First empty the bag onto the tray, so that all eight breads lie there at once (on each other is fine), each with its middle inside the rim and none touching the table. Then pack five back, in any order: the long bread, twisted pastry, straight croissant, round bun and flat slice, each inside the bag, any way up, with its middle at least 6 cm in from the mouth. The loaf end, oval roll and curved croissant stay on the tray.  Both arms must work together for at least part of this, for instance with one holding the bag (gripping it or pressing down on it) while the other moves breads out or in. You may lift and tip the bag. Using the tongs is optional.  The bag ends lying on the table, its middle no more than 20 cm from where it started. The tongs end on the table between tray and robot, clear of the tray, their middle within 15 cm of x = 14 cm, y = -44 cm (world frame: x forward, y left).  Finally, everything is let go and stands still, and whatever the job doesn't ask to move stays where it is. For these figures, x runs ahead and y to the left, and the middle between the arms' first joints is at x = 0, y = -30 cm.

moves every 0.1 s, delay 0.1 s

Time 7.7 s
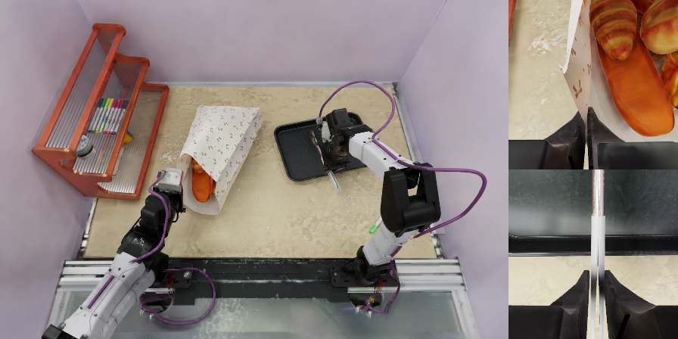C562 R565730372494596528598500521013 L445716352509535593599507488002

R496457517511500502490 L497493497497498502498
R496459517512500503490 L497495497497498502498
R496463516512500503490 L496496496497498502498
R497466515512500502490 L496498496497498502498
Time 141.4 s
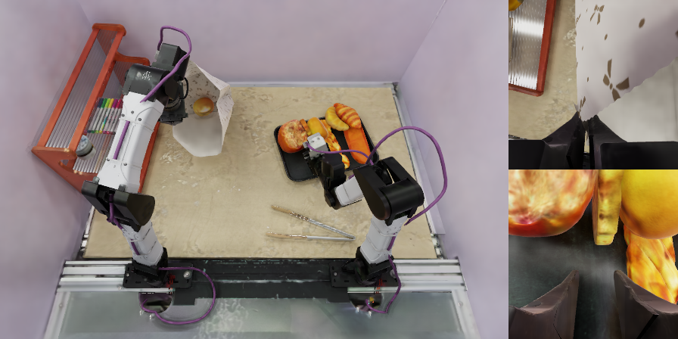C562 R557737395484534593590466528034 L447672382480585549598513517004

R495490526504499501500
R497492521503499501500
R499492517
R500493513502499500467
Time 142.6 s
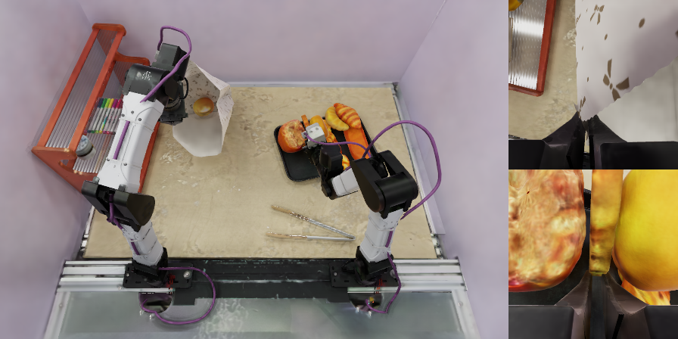C562 R555734403483530594590467527008 L447672382480585549598513517004

R505498485
R508496477
R510493471
R511487468
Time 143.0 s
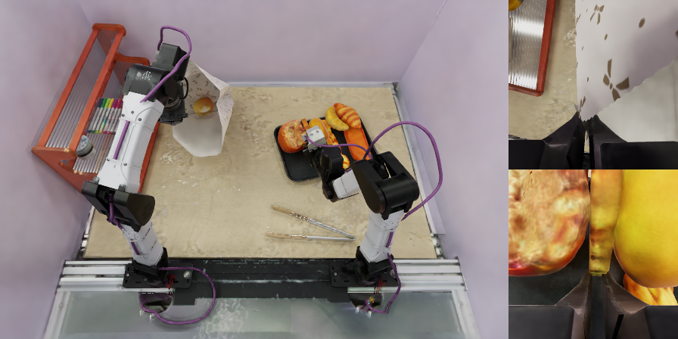C562 R556735398482532593590467528008 L447672382480585549598513517004

R511485466
R511484464
R511482463
R510478465500500502493
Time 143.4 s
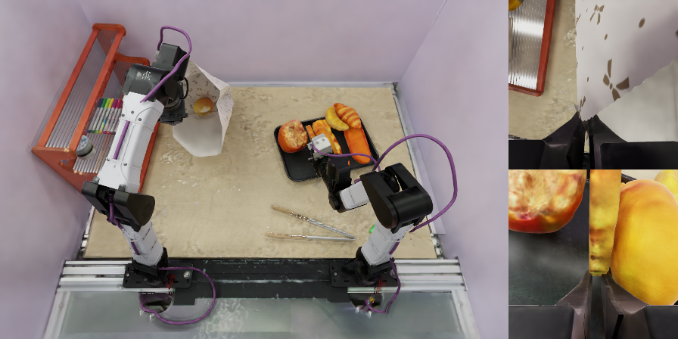C562 R560731389482531594590467528008 L447672382480585549598513517004

R509476466498501503493
R507470471494501507493
R507469472489501509493
R507471474483501512493
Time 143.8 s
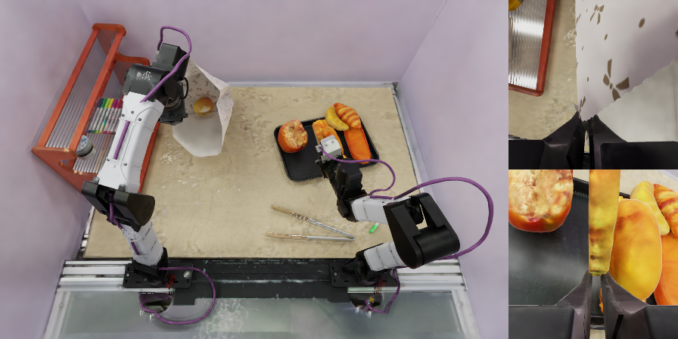C562 R562717382481526595592470526008 L447672382480585549598513517004

R505468478480501513493
R501485483482500510493
R499506483483499506493
R498526483485499503493
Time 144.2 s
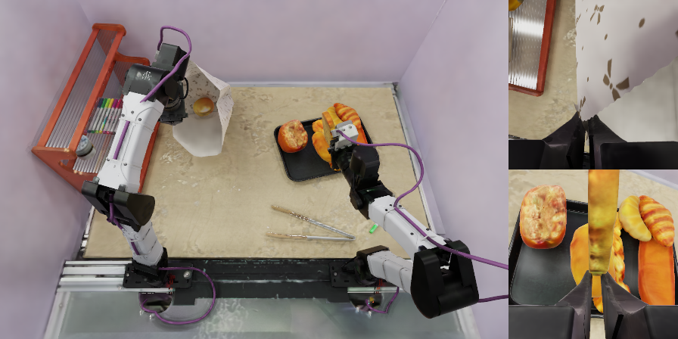C562 R563703380479530593594482527008 L447672382480585549598513517004

R499525486488500502494
R500515492493501502493
R500510494496501502493
R500507495497501501493
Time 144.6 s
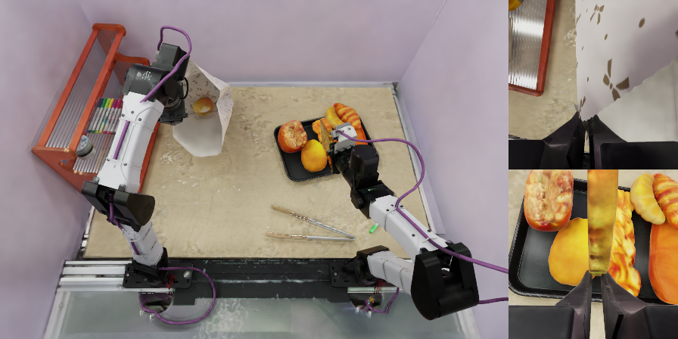C562 R563708377478538590595485529008 L447672382480585549598513517004

R500505497
R500504497
R500503498
R500502499
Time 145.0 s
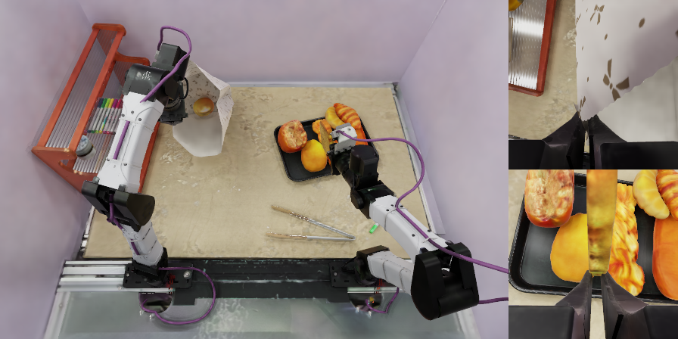C562 R563709377478540589595487529008 L447672382480585549598513517004

hold
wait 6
R491494497500500502494
R482489493499501504494
R470483488497503507494
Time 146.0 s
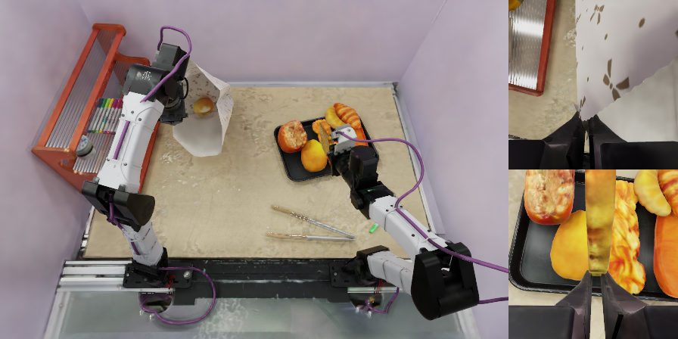C562 R561709376478540589595487529008 L447672382480585549598513517004

R464478485496504508494
R464472487495507510494
R479476493497508507494
R481478492496509507494
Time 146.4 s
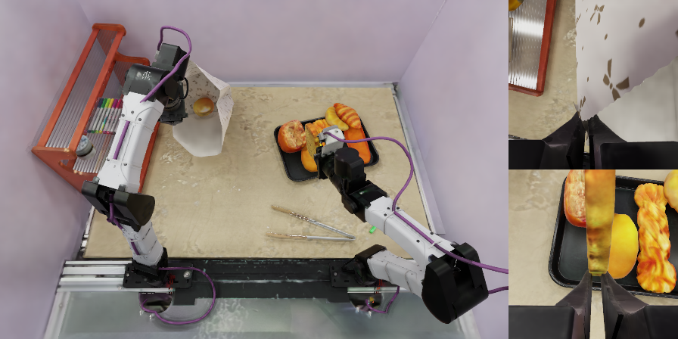C562 R548704371473541587595496531008 L447672382480585549598513517004

R479481490494510507494
R469477486494509509493
R475480491495507507493
R479484492494509507493
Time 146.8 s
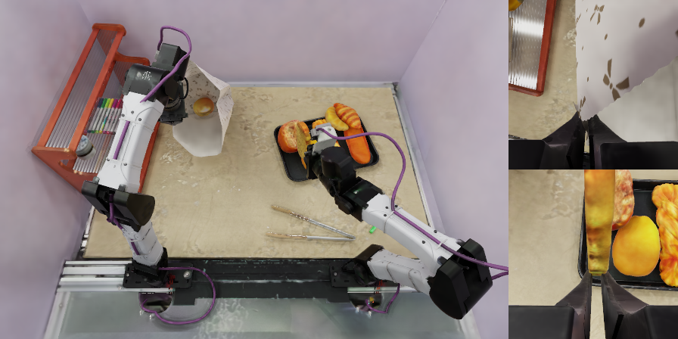C562 R538697367473542587596504528008 L447672382480585549598513517004

R479486491493510506493
R470482488493509507494
R475483491495507506494
R478483492494508506494
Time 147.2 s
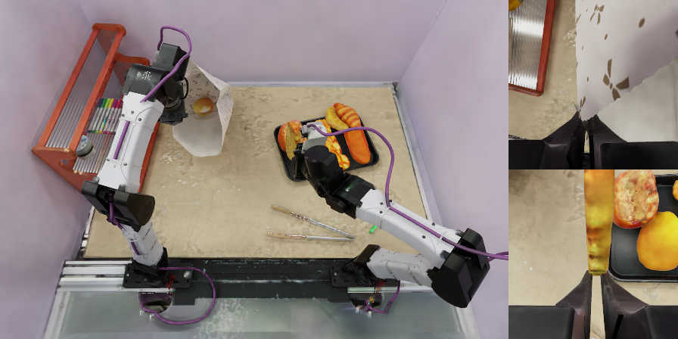C562 R529693363473545585596512524008 L447672382480585549598513517004

R479485492493509506494
R470481489493509507494
R476485490495507506494
R478485491494508506494
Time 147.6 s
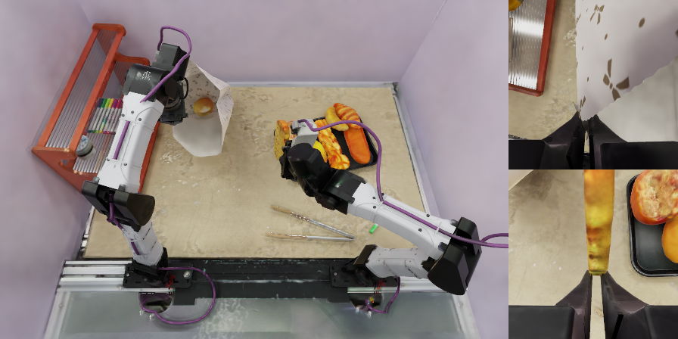C562 R519688360473547584596521519008 L447672382480585549598513517004

R478485491493509506494
R469480490493509507494
R476485491495507505494
R479487491494508504494
